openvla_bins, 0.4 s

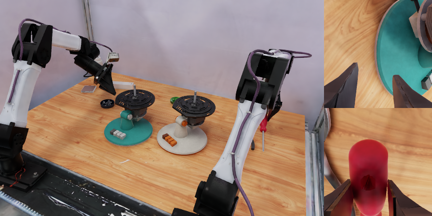R 389 32 940, 8 65 75, 96 14 -22, 28. L -211 -76 1049, 82 55 14, 30 -19 -94, 30. Camera 585, 1 -85 -52

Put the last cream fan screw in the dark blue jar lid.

128 131 129 125 127 129 0 134 133 119 83 122 93 105
